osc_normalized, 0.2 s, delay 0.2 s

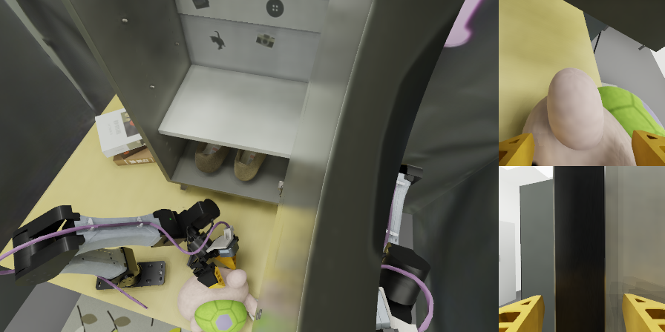R -158 -93 485, -3 91 42, 100 3 1, 49. L -32 16 106, -69 -60 -41, -70 41 58, 63. Camera -153 -39 889, 50 -3 -86, -7 -100 0

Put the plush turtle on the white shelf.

[0.000, 0.000, 0.000, 0.000, 0.000, 0.000, -0.07, -0.027, -0.024, -0.016, 0.001, -0.001, 0.006, -0.34]
